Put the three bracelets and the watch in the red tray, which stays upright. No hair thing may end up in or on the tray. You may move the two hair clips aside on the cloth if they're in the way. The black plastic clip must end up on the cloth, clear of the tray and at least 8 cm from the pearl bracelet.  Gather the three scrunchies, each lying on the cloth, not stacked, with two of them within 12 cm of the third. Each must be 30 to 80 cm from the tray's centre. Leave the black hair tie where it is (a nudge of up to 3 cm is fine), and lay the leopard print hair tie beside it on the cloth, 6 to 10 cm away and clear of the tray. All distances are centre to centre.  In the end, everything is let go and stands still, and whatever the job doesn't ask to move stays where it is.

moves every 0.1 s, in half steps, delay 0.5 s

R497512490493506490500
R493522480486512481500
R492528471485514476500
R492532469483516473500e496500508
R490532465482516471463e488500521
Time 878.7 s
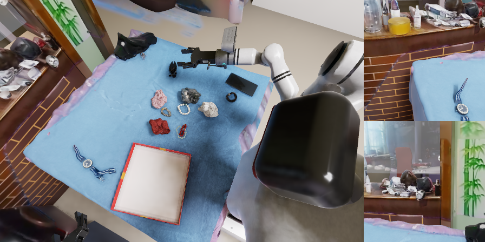C567 R498632379406526523524501597065e597625314 L421632232439558554566499575065e510621189

R496530474486516471463
R496530471484516472475
R493530463480516473493e448498540
R493528463480516473500e449492552
R498526470484514472500
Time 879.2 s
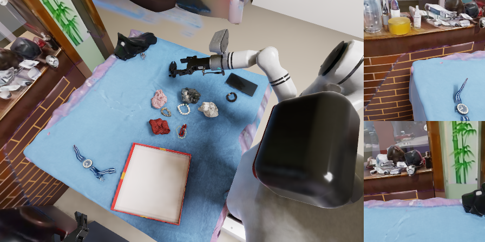C567 R496639373416547528537511592059e594625314 L421632232439558554566499575065e510621189

R500528466484516472500
R501530460482516471500
R500528456480516473500e439474542
R503528456480516473500e446470544
R508526464482514471500
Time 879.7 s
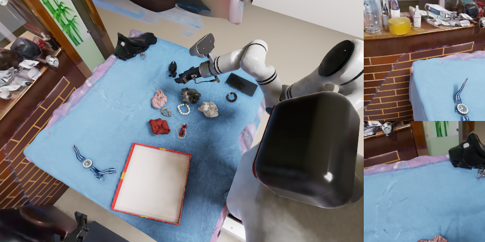C567 R496647364437572529555516582028e581624323 L421632232439558554566499575065e510621189

R508526460480516473500
R509528454480516473500
R510528453481514474500e461472518
R506516471488508484500e484478529
R507510485491506487500
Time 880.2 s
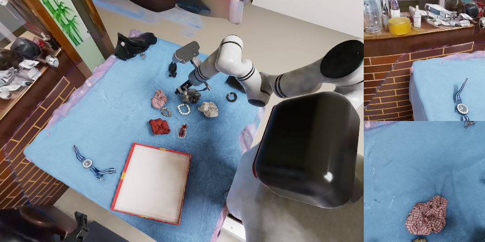C567 R497656354462590522572513568028e564619330 L421632232439558554566499575065e510621189

R509514481489510485500
R507514475491508487500
R506512478492506489500e491484519
R503506488494504495500e500484530
R502502499498502497500
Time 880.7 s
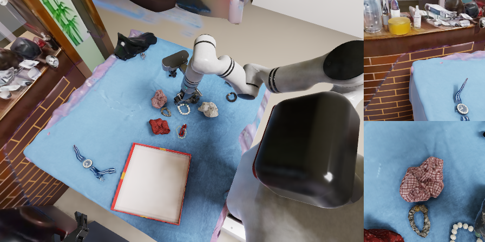C567 R499662344484598511582507557028e554613333 L421632232439558554566499575065e510621189

R502506493495504494500
R503508488494504492500
R502506486495504494500e495486516
R502506486495504494500e496484522
R500502497
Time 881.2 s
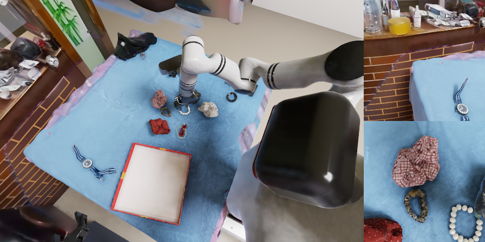C567 R501665340494600504586503551028e551610336 L421632232439558554566499575065e510621189

hold
hold
hold
hold
R496512508505502504500
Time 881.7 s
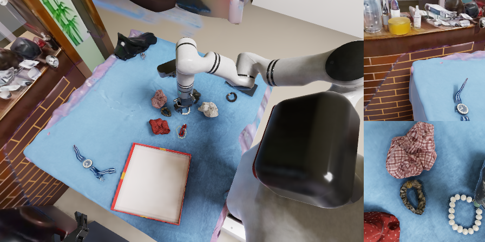C567 R502667337500600500588500548028e549607338 L421632232439558554566499575065e510621189

R490526517512502506500
R490540524520502510500
R487546527522502514500e534522500
R493532515513502508500e524508510
R495528514505500504500
R493530515505500504500
R498532514
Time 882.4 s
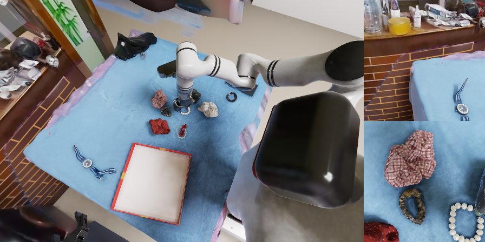C567 R500671340497600507588500547028e551609338 L421632232439558554566499575065e510621189

R498526507503500500500
R499518506e505494514
R498516501e505492516
R499512508
R498512504
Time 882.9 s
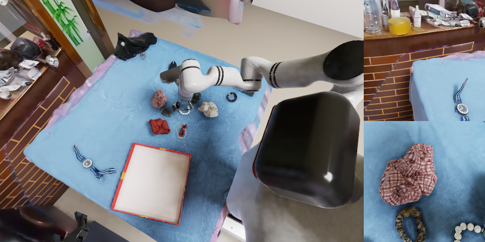C567 R498679344491598517589500547028e556611338 L421632232439558554566499575065e510621189

R500514503
R500516503
R501514502
R500508500
Re501496509
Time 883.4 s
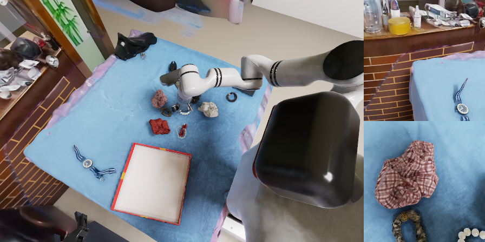C567 R497684345490598518589500546028e556611339 L421632232439558554566499575065e510621189

Re501496509
hold
hold
hold
hold
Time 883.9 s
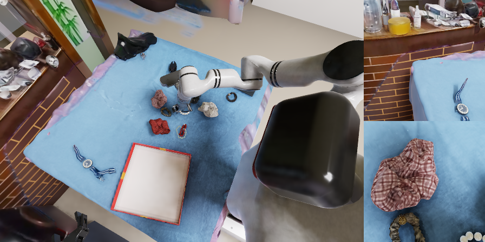C567 R497687346491598518589500546028e556611339 L421632232439558554566499575065e510621189

R500502500
R502504499
R502506499
R502506499
R502508499
R502508499
R502508499
R502508499
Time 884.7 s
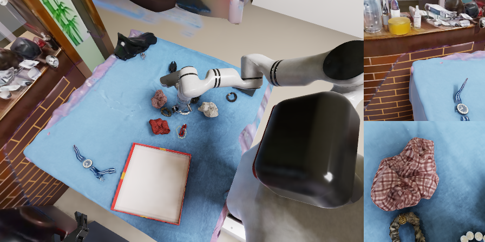C567 R497687346490598518589500547028e556611340 L421632232439558554566499575065e510621189

R502508499e501494509
R502508499e501494509
R500500500
hold
hold
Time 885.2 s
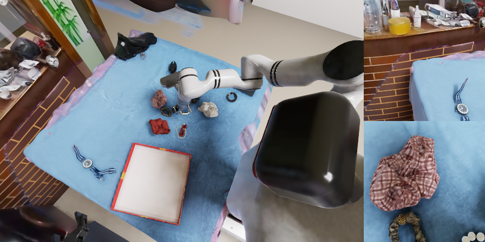C567 R497688346490598518589500546028e556611340 L421632232439558554566499575065e510621189

hold
R502504499500500500494
R500508500500500500494
R500506500500500500488
R500500500
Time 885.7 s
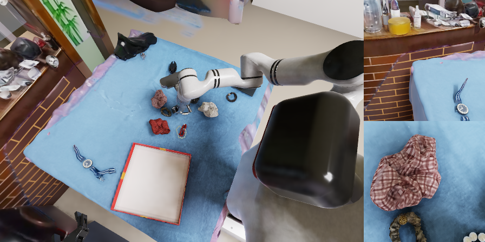C567 R497689346490598518588500547026e556610341 L421632232439558554566499575065e510621189

R500500500500500500504
R500500500500500500508
R500500500500500500505
hold
hold
hold
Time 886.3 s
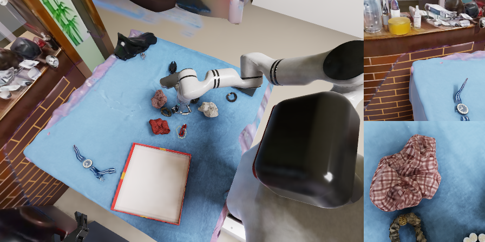C567 R497689346490598518589500546015e556610341 L421632232439558554566499575065e510621189

R500500500500500500494
R500500500500500500494
R500500500500500500490
R500500500500500500491
R500500500500500500493
R500500500500500500494
R500500500500500500495
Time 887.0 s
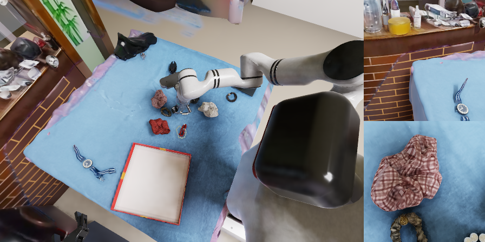C567 R496689346490598518588500547018e556610341 L421632232439558554566499575065e510621189

R500500500500500500495
R500500500500500500504
hold
hold
hold
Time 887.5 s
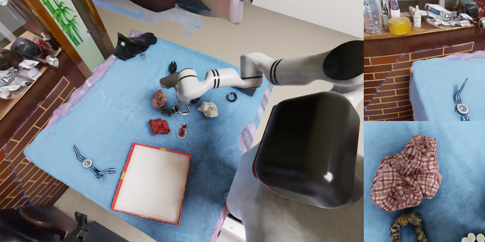C567 R496689346490598518588500547010e556610341 L421632232439558554566499575065e510621189

R494498482
R487494462
R485478459
R486462468
R490432480
R494406485
R489428468500488503500
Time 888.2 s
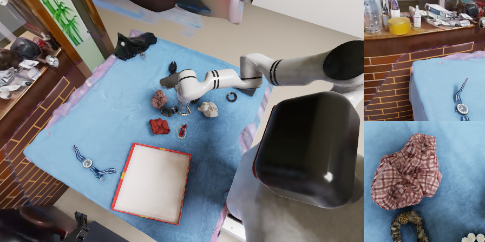C567 R496689344491598519589500546010e555610340 L421632232439558554566499575065e510621189

R487460445500478503500
R490478443498478501500
R488488439497476502500e484490495
R488498432497476502500e484492492
R486500426497474502500
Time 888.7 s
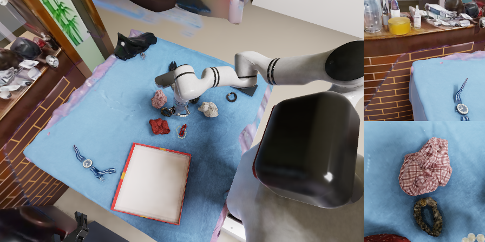C567 R494674337490598518588500547010e550607339 L421632232439558554566499575065e510621189

R489498451498482501500
R490498448497482502500
R488500437497478502500
R487500421497474502500
R490500445497484502500e480484493
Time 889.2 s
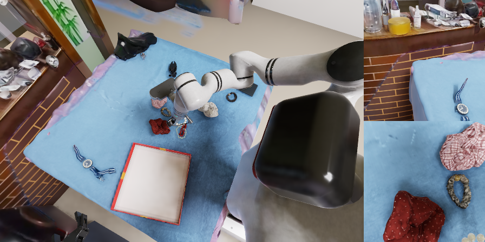C567 R492670322486598514576502564010e546605337 L421632232439558554566499575065e510621189

R490500448497484502500e479482495
R486498443500478503500
R486498426498474504500
R493500446497482502500
R492500449498482501500e477480489
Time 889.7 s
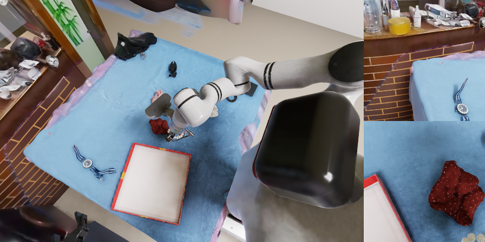C567 R489670306482598508564505577010e542605331 L421632232439558554566499575065e510621189

R490500438498478501500e471472484
R486498426497476502500
R490500453498484501500
R493500446497482502500
R488500437497478502500e474472477
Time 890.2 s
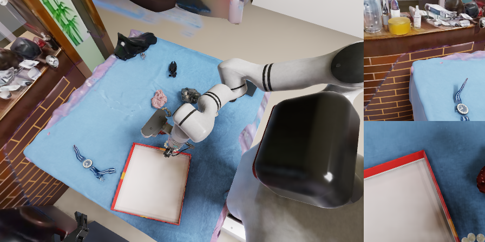C567 R487671292480598503549507587010e537603327 L421632232439558554566499575065e510621189

R489500421497474502500e469466471
R489496451500484503500
R491500450498482501500
R491504437497476502500
R489502421495474504500e479472461
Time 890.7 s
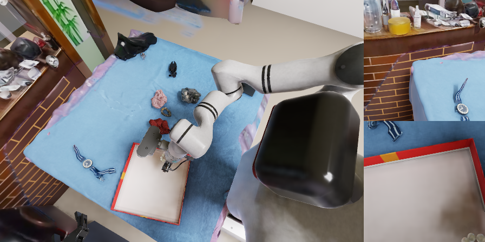C567 R485671278479598497533510594010e532599322 L421632232439558554566499575065e510621189

R495502452498486501500e479468478
R494518472498492501500
R493536480498494501500
R500538476498494501500
R499530478500494500500e494490482
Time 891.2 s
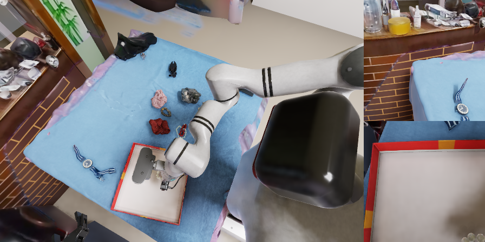C567 R482672262478597491514512598010e528594315 L421632232439558554566499575065e510621189

R499518486e489478488
R497512492
R496516501
R500516500
R500516497e494488499
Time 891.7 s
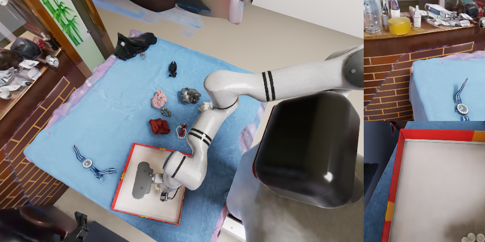C567 R481678255478597488506513599010e526592309 L421632232439558554566499575065e510621189

R499516498e493484498
R494510499
R496510501
R500506500498500501518
R502502499498498501518
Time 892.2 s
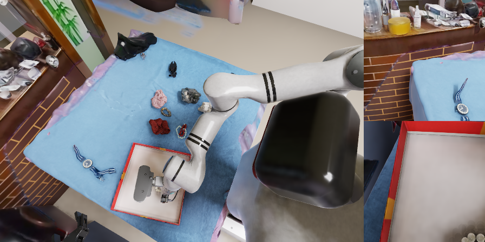C567 R481683253479597488505513599010e525591307 L421632232439558554566499575065e510621189

R500500500500500500513e496490498
Re495490496
R494498499
R496498501
hold
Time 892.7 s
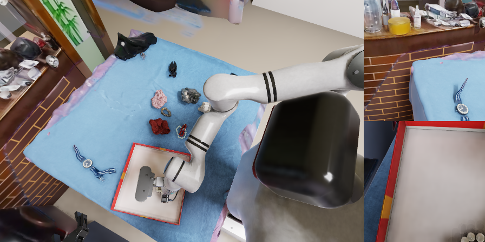C567 R481685253478597488505514599018e525590306 L421632232439558554566499575065e510621189

hold
hold
hold
hold
R504464502
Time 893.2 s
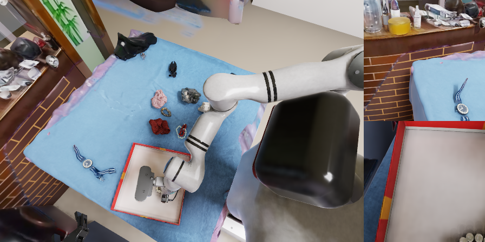C567 R481685254478597488505513599026e524589306 L421632232439558554566499575065e510621189

R508426504
R506414532500506500526
R506420560502512499526
R504454576502518499516
R502486578502520499500
R506500580502520496500
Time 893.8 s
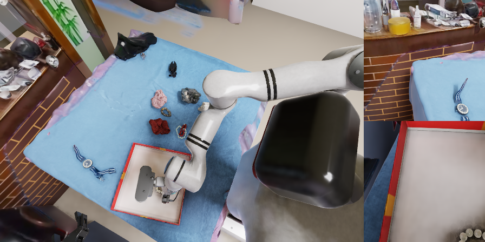C567 R482680253479597488505514599026e524587309 L421632232439558554566499575065e510621189

R503500548500512497500
R503500548500512497500
R506500560499516498500
R505502578500522497500
R505502551500514497500
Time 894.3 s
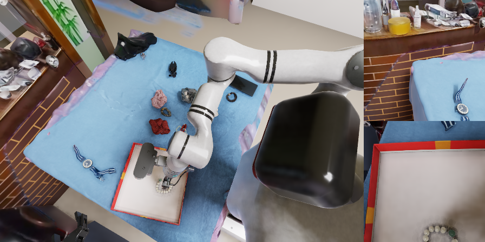C567 R484668267479597491518513597051e523579322 L421632232439558554566499575065e510621189

R505502548500512497500
R506502560500516497500
R505502578500522497500
R505502548500512497500
R505502548500512497500
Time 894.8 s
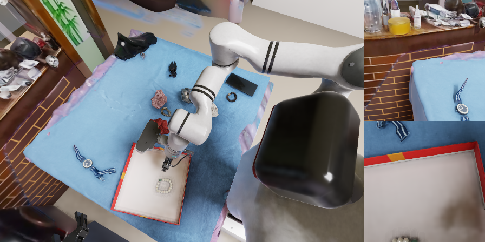C567 R485668281479598493530513594051e526579332 L421632232439558554566499575065e510621189

R505500558500516497500
R505500578500522497500
R504500546499514498500
R504502546500512497500
R507500557500516497500
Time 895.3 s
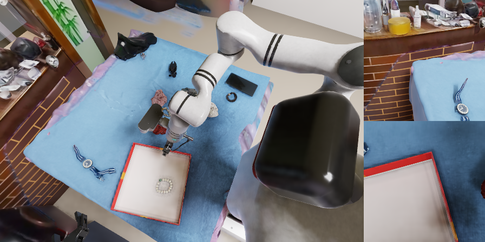C567 R486668295481598496543512589051e531578342 L421632232439558554566499575065e510621189

R507500577500522497500e534508532
R505500548499512498500e524510520
R507504547500512497500
R506502552500516497500
R505500561500516497500
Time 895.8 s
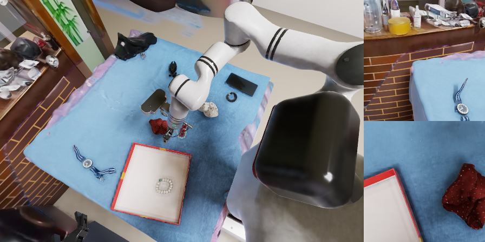C567 R487668309483598498555511583051e537578348 L421632232439558554566499575065e510621189

R505500548499512498500
R504502526500508500500
R503502520500506500500
R503500520499506498500
R502500523500506497500
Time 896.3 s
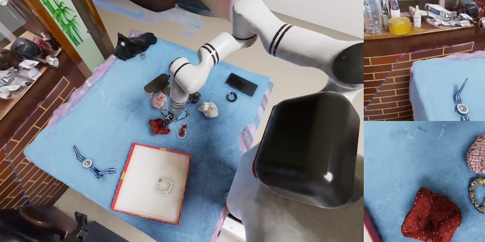C567 R488668324485599501566510574051e542578354 L421632232439558554566499575065e510621189

R501500519500506500500
R502500516
R502500516499504498500
R501500514499504498500
R502500513502504499500
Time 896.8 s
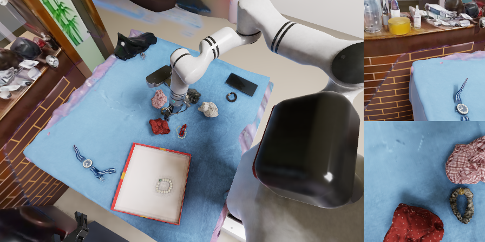C567 R489668331486599502572509569051e545577356 L421632232439558554566499575065e510621189

R503500510
R502500506
hold
hold
hold
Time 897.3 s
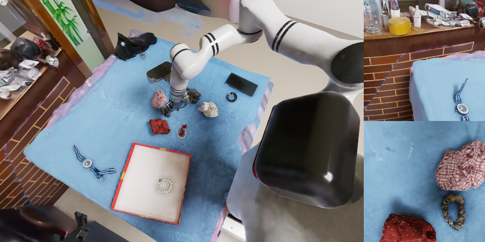C567 R489668335486599502574509566051e546577357 L421632232439558554566499575065e510621189

R489512513
R479522525
R468534531
R462538530
R473530520
R480530507
R485532503
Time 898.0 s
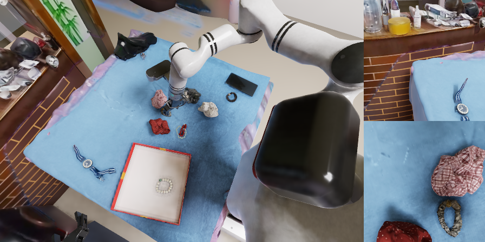C567 R489669338487599503575508566051e546577357 L421632232439558554566499575065e510621189

R488530501
R490526500
R492518499
R493516498
R495514496
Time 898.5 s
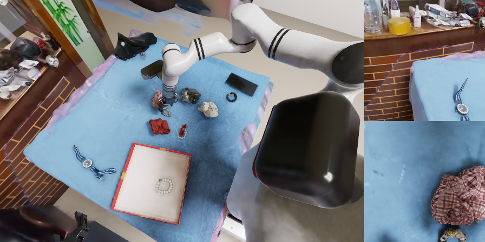C567 R481678346487599503575508566051e542582352 L421632232439558554566499575065e510621189

R496514495
R496516495
R496516495
R496510495
R498504497
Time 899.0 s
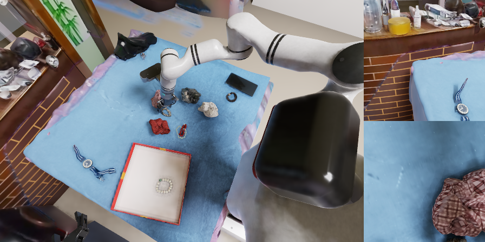C567 R479683347487599503575508566051e540585349 L421632232439558554566499575065e510621189

hold
hold
hold
hold
hold
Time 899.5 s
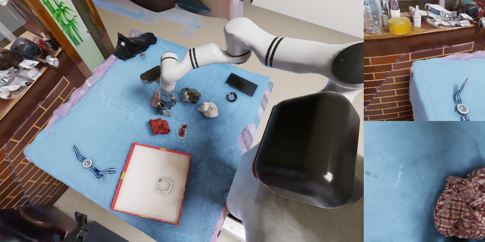C567 R479686346487599503575508566051e539587347 L421632232439558554566499575065e510621189

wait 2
R500502500
R500504500
R500506500
R500506500
R502506499
R502508499
R500508500
R501508502
R500500500
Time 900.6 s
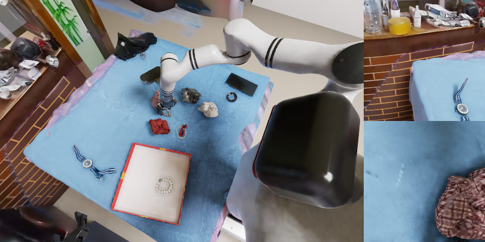C567 R479687346487599503575508566051e539587346 L421632232439558554566499575065e510621189

hold
hold
hold
R501502502500500500494
R500502500500500500494
